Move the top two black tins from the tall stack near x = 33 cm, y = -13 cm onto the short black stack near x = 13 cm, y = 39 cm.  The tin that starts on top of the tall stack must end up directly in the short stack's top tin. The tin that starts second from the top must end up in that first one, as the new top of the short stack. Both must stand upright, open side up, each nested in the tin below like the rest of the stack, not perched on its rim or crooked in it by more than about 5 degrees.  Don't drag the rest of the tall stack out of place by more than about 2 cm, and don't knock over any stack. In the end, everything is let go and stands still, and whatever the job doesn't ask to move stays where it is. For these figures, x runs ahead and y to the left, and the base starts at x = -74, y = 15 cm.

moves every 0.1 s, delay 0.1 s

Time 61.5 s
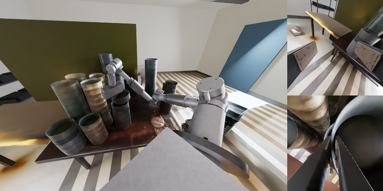C533 R432602389479593532570491571006e515591373 L342623248442537572566469569078e457600135 E460532

R491507493
R494507495e495509488
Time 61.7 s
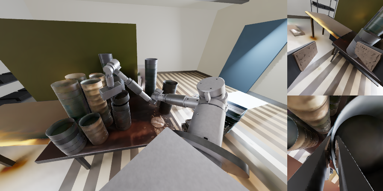C533 R430603388480593532570490571006e514591372 L342623248442537572566469569078e457600135 E460532

R497506497e496510488
R498506497
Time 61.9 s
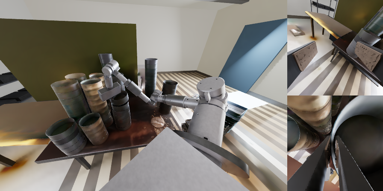C533 R429604387480592532570490571006e512592370 L342623248442537572566469569078e457600135 E460532

R497506497
R496503496
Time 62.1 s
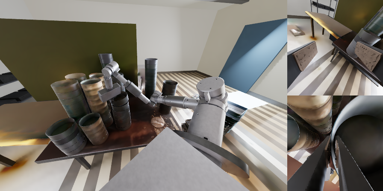C533 R428605386480593532570490571006e512594369 L342623248442537572566469569078e457600135 E460532

R496500495
R496499496e495505490
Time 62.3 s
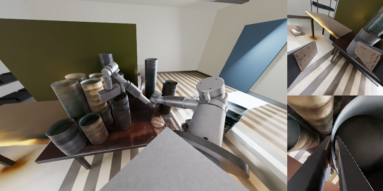C533 R428606385480593532570490571006e512594368 L342623248442537572566469569078e457600135 E460532

R496499496500500501494e495506489
R497500497497500503494
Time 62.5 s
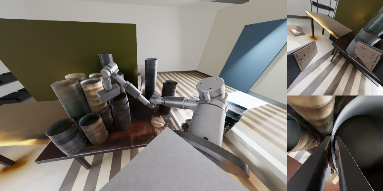C533 R427606385480592532570490571006e511595366 L342623248442537572566469569078e457600135 E460532

R499499499495500505494
R501499501494500506494
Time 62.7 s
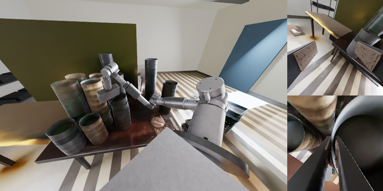C533 R426606384477593530570494571006e511596365 L342623248442537572566469569078e457600135 E460532

R502500502493500507494
R502501504496500504494
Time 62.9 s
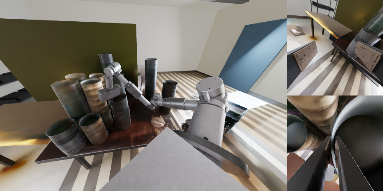C533 R426606384473593525570501571006e512597365 L342623248442537572566469569078e457600135 E460532

R501503505e500504495
R503502501e499504494
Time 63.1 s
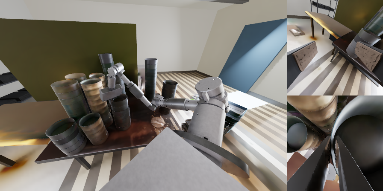C533 R427606385471593523571505571006e514599365 L342623248442537572566469569078e457600135 E460532

R505501496
R502500498501499499494
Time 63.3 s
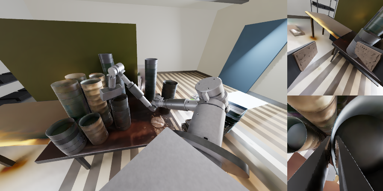C533 R427606385470593523570505571006e514600364 L342623248442537572566469569078e457600135 E460532

R498500501
R498499501501500500530
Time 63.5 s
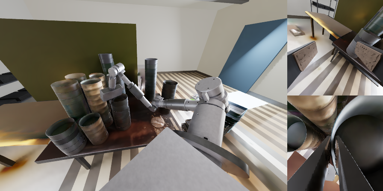C533 R427606385471593524570504572006e514600364 L342623248442537572566469569078e457600135 E460532

R500499501500500500530
R500500500500500500516
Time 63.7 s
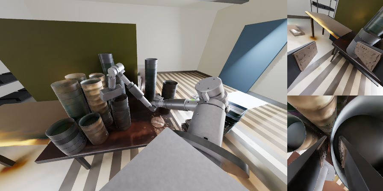C533 R427606385471593524570503571028e514600364 L342623248442537572566469569078e457600135 E460532

hold
hold
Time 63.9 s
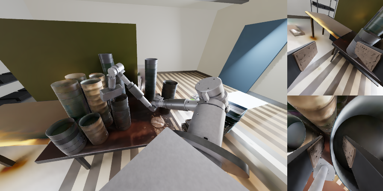C533 R427606385471593524570503571036e514600364 L342623248442537572566469569078e457600135 E460532

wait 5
R500491501
R500482501
R499470501
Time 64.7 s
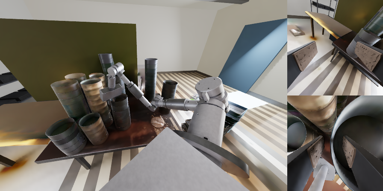C533 R427605385471593524570503571036e513598364 L342623248442537572566469569078e457600135 E460532

R499459502
R514460494504500504507
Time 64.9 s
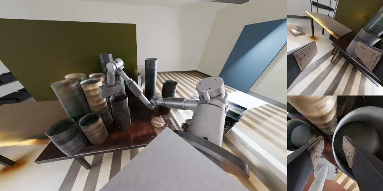C533 R427597386471593524570503571036e510595366 L342623248442537572566469569078e457600135 E460532

R529464486508500507507
R540480481510500509512e518521495
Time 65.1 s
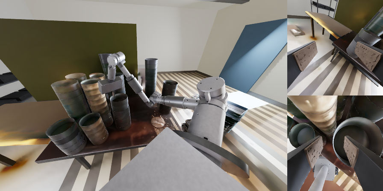C533 R431588384467590528570503572041e510593367 L342623247442537572566469569078e457600135 E460532

R547493476512500511511e528532491
R549499475511501510513
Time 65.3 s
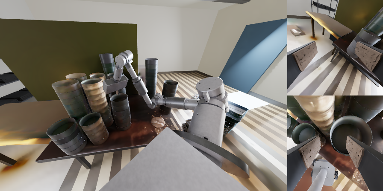C533 R443584378459583537570502572053e516599366 L342623248442537572566469569078e457600135 E460532

R549498476511501510510
R544499479511501509510
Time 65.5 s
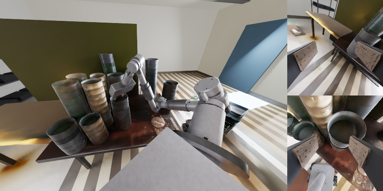C533 R451584373454578542570502572062e521604365 L342623248442537572566469569078e457600135 E460532

R540499480510500509508
R533498484507500507507
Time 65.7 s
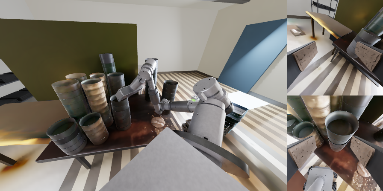C533 R460583369449571549570501572069e528608364 L342623248442537572566469569078e457600135 E460532

R527498487506501506505
R519499490505501504500
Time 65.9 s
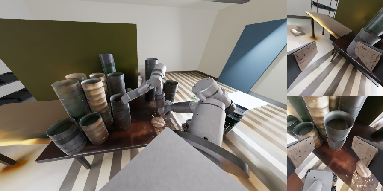C533 R467583365446566552570501571074e533611363 L342623248442537572566469569078e457600135 E460532

R513500494503500502500
R506499497
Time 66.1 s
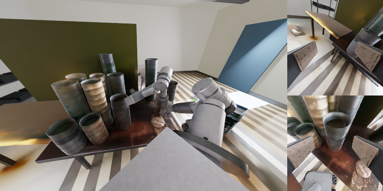C533 R471583363444562555570500571075e536613363 L342623248442537572566469569078e457600135 E460532

hold
hold
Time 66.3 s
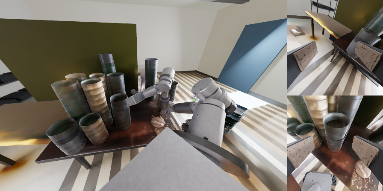C533 R471583363444562555570500571075e537613363 L342623248442537572566469569078e457600135 E460532

hold
hold
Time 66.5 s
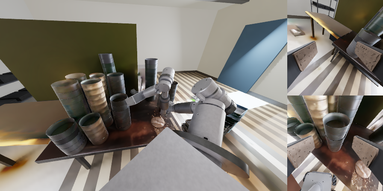C533 R471583363444562555570500571075e537613363 L342623248442537572566469569078e457600135 E460532

hold
hold
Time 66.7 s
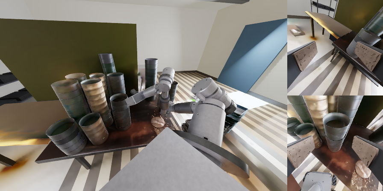C533 R471583363444562555570500571075e537613363 L342623248442537572566469569078e457600135 E460532

hold
hold
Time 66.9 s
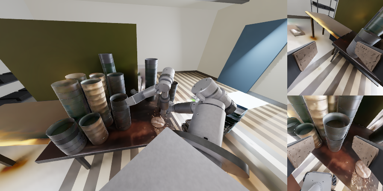C533 R471583363444562555570500571075e537613363 L342623248442537572566469569078e457600135 E460532

hold
hold
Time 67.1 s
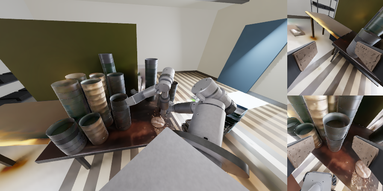C533 R471583363444562555570500571075e537613363 L342623248442537572566469569078e457600135 E460532

hold
hold
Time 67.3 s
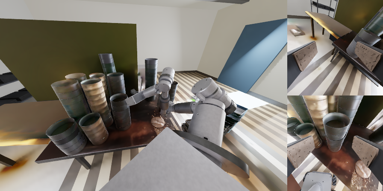C533 R471583363444562555570500571075e537613363 L342623248442537572566469569078e457600135 E460532

hold
hold
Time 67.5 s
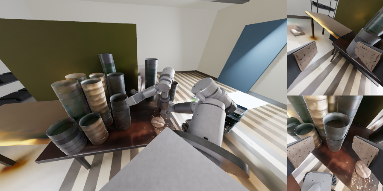C533 R471583363444562555570500571075e537613363 L342623248442537572566469569078e457600135 E460532

done
